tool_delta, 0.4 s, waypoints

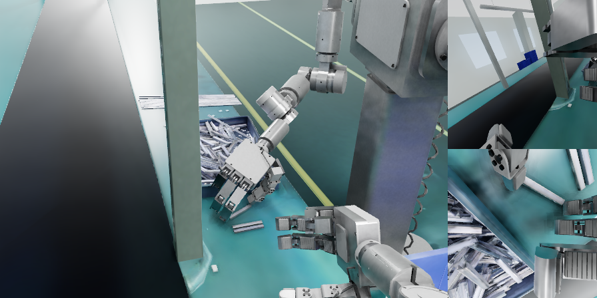R 35 687 926, -18 98 12, 87 9 49, 66, tips -58 -53 144, -82 -138 145, -47 -137 137, -5 -90 64. L 100 502 524, -94 33 -8, -9 -1 100, 128, tips -61 47 147, -94 190 126, -73 218 119, -11 105 32. Camera 710, 0 49 87, 100 0 0

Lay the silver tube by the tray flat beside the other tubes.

R503501489499501499498t499501500i500500500m500500500r500500500 L500500500500500500501t500500500m500500500
